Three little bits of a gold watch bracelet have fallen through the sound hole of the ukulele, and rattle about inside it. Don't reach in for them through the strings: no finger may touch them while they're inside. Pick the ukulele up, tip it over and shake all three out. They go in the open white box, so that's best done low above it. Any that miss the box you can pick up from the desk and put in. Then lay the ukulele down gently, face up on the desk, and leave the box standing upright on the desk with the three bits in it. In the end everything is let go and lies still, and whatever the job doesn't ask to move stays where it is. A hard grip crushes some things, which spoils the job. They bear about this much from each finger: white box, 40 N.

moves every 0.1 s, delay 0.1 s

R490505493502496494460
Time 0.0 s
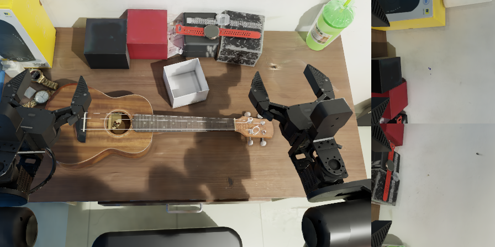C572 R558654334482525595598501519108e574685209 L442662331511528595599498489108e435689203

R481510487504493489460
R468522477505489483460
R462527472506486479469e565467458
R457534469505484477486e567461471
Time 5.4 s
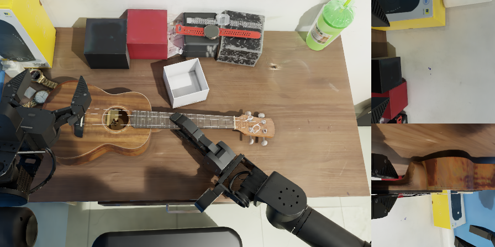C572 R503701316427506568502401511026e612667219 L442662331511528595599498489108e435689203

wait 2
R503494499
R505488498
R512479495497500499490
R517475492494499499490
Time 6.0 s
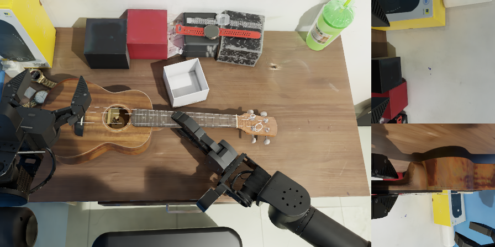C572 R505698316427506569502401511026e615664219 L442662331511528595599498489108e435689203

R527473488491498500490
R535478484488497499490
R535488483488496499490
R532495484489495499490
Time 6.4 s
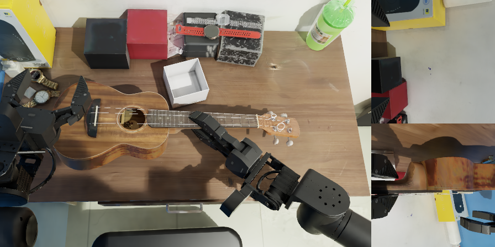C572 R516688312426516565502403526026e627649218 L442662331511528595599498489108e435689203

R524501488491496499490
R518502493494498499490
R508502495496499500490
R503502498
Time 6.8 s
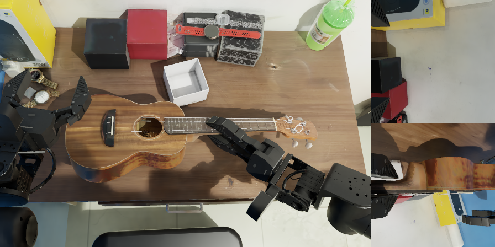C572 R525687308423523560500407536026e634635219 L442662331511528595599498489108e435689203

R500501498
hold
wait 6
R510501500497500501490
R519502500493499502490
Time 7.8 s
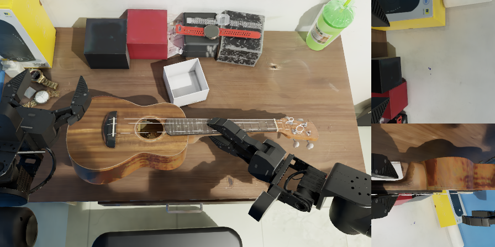C572 R526687307423524559501408538026e634632220 L442662331511528595599498489108e435689203

R535503505487500502490
R544502508482500503490
R544498513481502503490
R540496514481504504490
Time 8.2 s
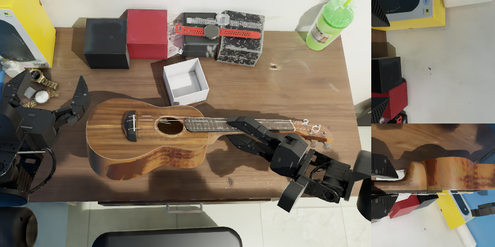C572 R536687308421530553505416554026e636622223 L442662331511528595599498489108e435689203

R532493515482504504490
R528493516481505504490
R520490519482506505490
R514488520483506505490
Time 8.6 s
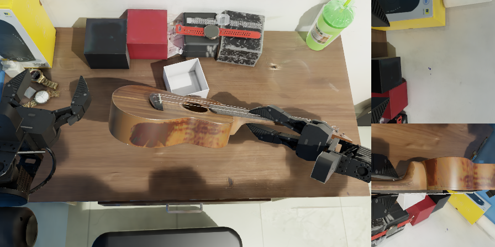C572 R551685314421540547515439578026e637612225 L442662331511528595599498489108e435689203

R506488519482506506490
R501489519482506505490
R488490517483506506490
R479491516483505507490
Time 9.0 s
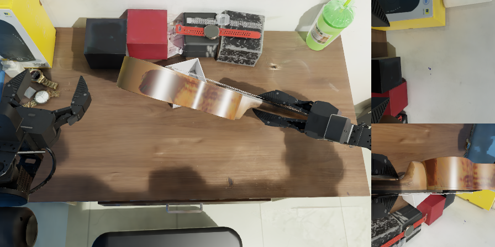C572 R553682321423547542527465590026e636613226 L442662331511528595599498489108e435689203

R472493512485503506490
R469493511488502505490
R473493507492501504490
R479495504495500503490
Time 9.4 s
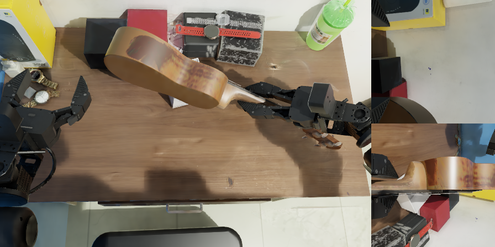C572 R543683325422552535533488593026e634630225 L442662331511528595599498489108e435689203

R489497501
R495497500
hold
hold
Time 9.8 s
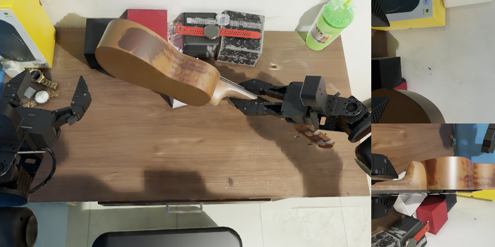C572 R540682326421552533534491594026e632635227 L442662331511528595599498489108e435689203

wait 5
R498502500497500503490
R496503500494501505490
R497502500489501505490
R498500499486501505490
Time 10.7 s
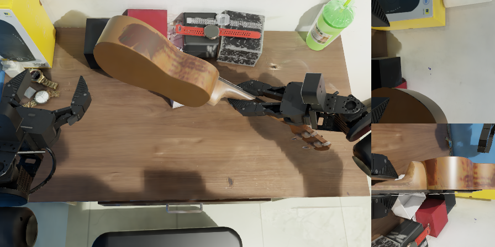C572 R538683325418550529534500594026e631637228 L442662331511528595599498489108e435689203

R498498501486501506490
R498498500486501506490
R498499500486501506490
R498499500486501507490
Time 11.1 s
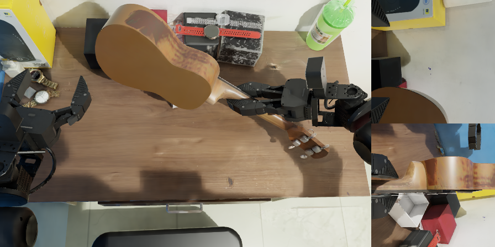C572 R537683324415548520534523591026e629641232 L442662331511528595599498489108e435689203

R498500500486501507490
R498501500486501507490
R498501500486501507490
R497502499486501507490
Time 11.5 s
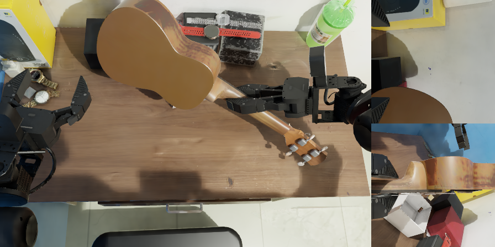C572 R536683323410543511532545584026e625644236 L442662331511528595599498489108e435689203

R497503499486501507490
R497504499485501507490
R498505499485501508490
R498505499486501508490
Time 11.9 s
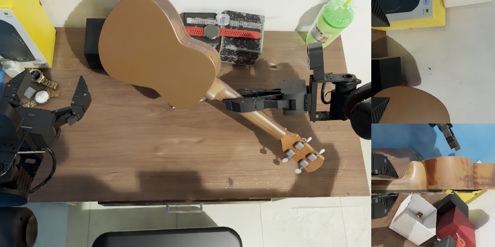C572 R535685322407536505528562573026e622647240 L442662331511528595599498489108e435689203

R498506499486501508490
R498506498486501508490
R497507498486502509490
R497507497485502509490
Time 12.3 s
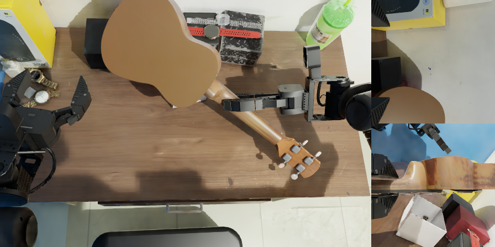C572 R534687322403525500521580557026e618650244 L442662331511528595599498489108e435689203

R498493498496502502490
R500477500507502494490
R501489499502500500490
R502515497493498507490
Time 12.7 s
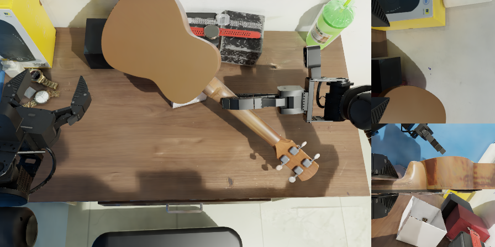C572 R533685322403524503522582553026e617651244 L442662331511528595599498489108e435689203

R500510498497499501490
R499483500506501494490
R500488500502500500490
R502515497493498506490
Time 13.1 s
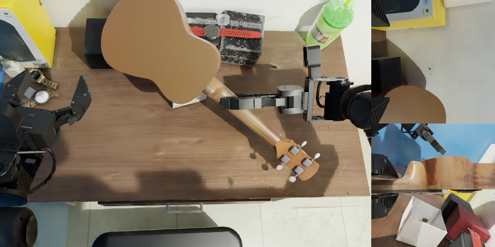C572 R533685322403524502521582553026e617651244 L442662331511528595599498489108e435689203

R500522497492499504490
R499506499497500502490
R500497501
R500498500
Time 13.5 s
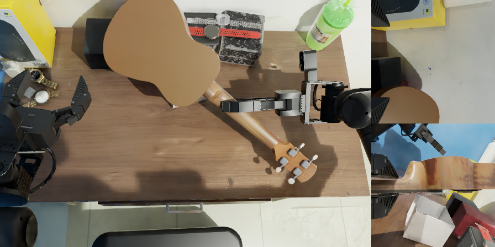C572 R534690321402520499517586548026e615653246 L442662331511528595599498489108e435689203

R500498500
R500498499
hold
hold
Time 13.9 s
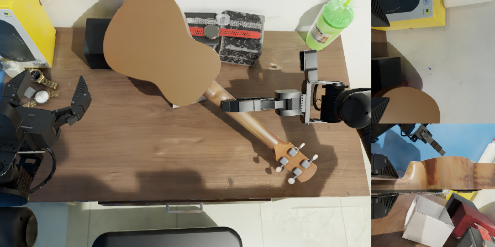C572 R534689321402519499516586548026e615653245 L442662331511528595599498489108e435689203

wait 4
R502495500507499496490
R505490501513499492490
R509487501519500488490
R511488500523501486490
R513490497525501486490
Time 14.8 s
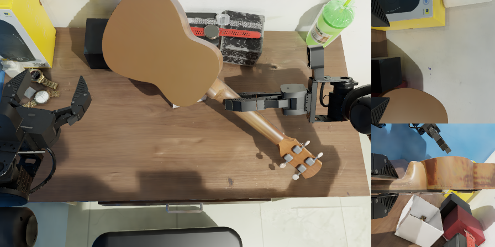C572 R536685322405530504526572565026e620649241 L442662331511528595599498489108e435689203

R514494495525502486490
R514498494524502485490
R514499492524502485490
R514500492525503486490
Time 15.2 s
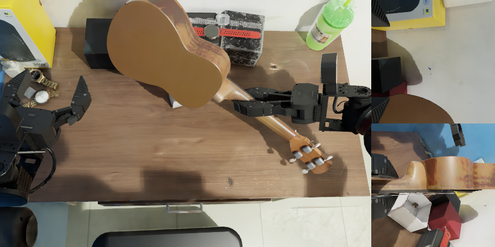C572 R541681321413544521539537584026e629641228 L442662331511528595599498489108e435689203

R513502490524503487490
R512504488523503487490
R512504488523503487490
R512502489524503488490
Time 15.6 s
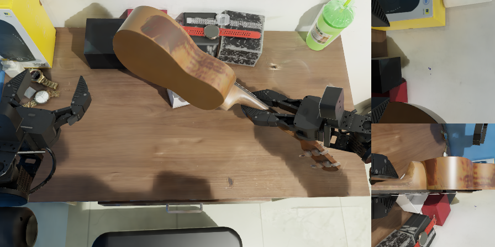C572 R546680319423548542546496589026e634634214 L442662331511528595599498489108e435689203

R511499490525503488490
R509498490525502488490
R508499489525501489490
R506499488525501490490e486511465
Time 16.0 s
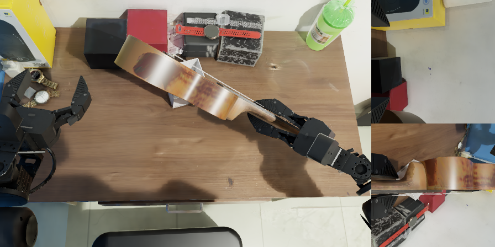C572 R550679316432544559544460580026e631639198 L442662331511528595599498489108e435689203

R505500487526500490490e486510469
R503501486525499490490
R503503486525498489490
R500505486525496490490
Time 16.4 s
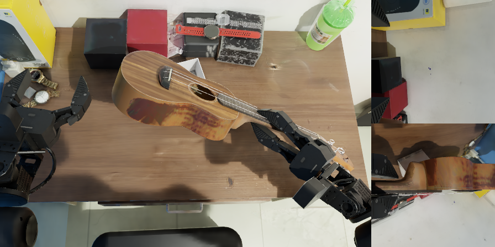C572 R552678311437527573531423555026e626643186 L442662331511528595599498489108e435689203

R498506485524495490490
R497511485524493489490
R495514486524492489490
R498525488520492489490
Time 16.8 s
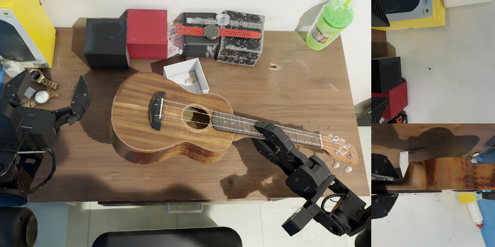C572 R551681304433511574512404525026e624646185 L442662331511528595599498489108e435689203

R500532489517492490490
R501534495509495494490
R500531500
R499523501
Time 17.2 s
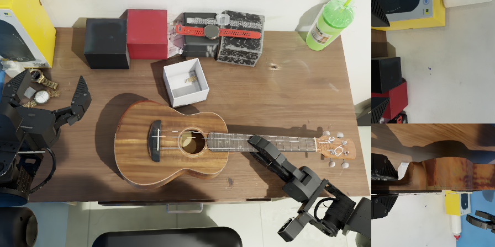C572 R551695300428506569499400508026e622651189 L442662331511528595599498489108e435689203

R499518500
R499510500
R499507500
R499502500
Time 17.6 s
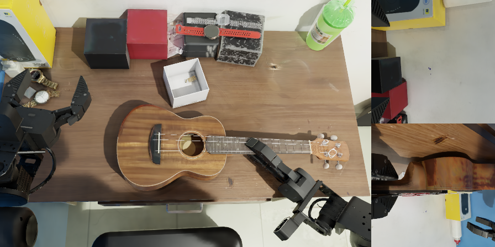C572 R551702301428506569499400508026e621654191 L442662331511528595599498489108e435689203

hold
hold
hold
L514503502499504502500
L528507503498508503500
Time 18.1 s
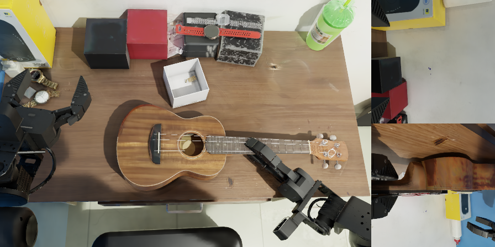C572 R551702301428506569499400507026e621654192 L443662331512528595599498488108e434689203

L545511505496512505500
L555513507495515507500e473495524
L559512508496517507500e473493531
L556513508496516507500
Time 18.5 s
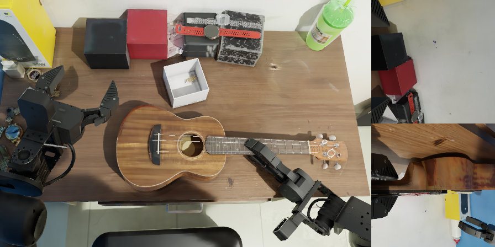C572 R551702300427505569499400507026e621655192 L461666333526535590595505471108e428687211

L559513506496516506500
L560512506496517507500
L559513507495517507500
L558513507496516507500
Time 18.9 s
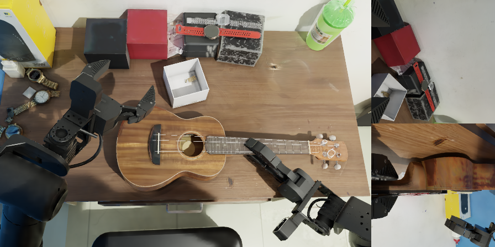C572 R551702300427505569499400507026e621655192 L485672336542544580585511449108e423684225

L550511506497514506500e498484540
L542510505497512505500e499484535
L526506506498507504500
L519504502499505503500
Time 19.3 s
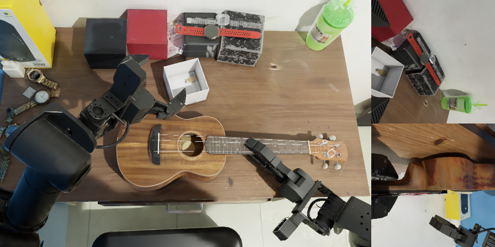C572 R551702300427505569500400507026e621655192 L503676338552551569574514434108e423679240

L510502500499503501500
L503500500
L501500501
hold
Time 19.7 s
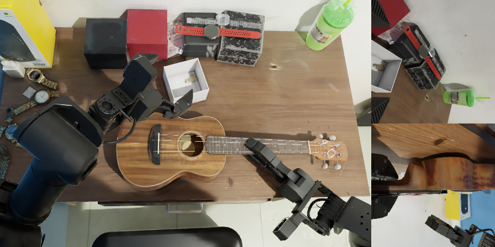C572 R551702300427505569500400507026e621655192 L507677338554552566571514431108e424677243

hold
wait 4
L499499509496503500500
L498498518492506500500
L493496527490507500500
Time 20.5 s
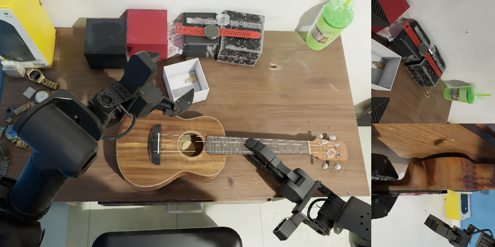C572 R551702300427505569500400507026e621655192 L508677340557555562568511428108e424675247

L492497528489507500500
L493497523493504501500
L495498516496503501500
L498501506497502500500e494488509
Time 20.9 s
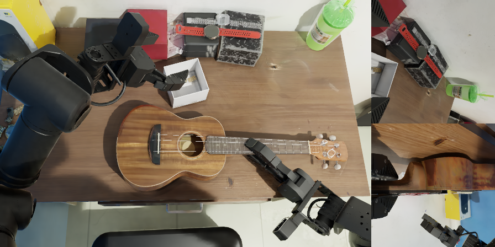C572 R551702300427505569500400507026e621655192 L506676349562561549561501421108e422665259

L497501503
L498501501
hold
hold
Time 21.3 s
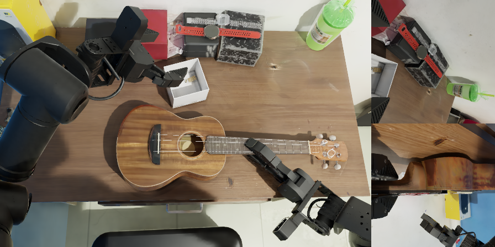C572 R551702300427505569500400507026e621654192 L506676350562562547561499420108e420663260

L485497496503495500500
L470492493505490498500
R500494500 L454487487507484496500
R500488500499500501490 L443484483508481495500
R503478501499500502490 L439485481508480494500
